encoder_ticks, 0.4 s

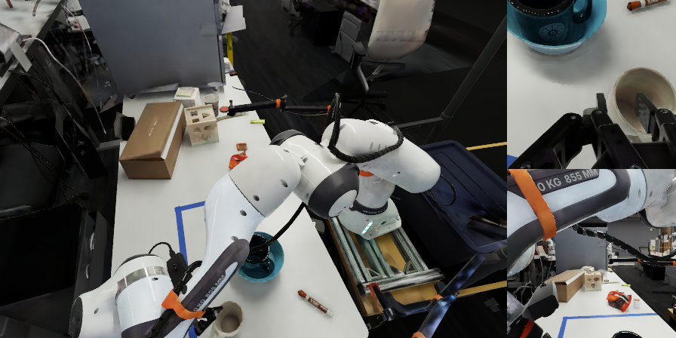R joints 19 57 3 -60 2 77 -3, 540 227 135, -63 -16 -76, -37 92 11, 31. Camera 469 434 899, -11 -66 -74, -99 17 0
2261,2691,2085,1366,2066,2926,2013,31

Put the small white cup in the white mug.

2172,2529,2044,1095,2080,3062,1977,67
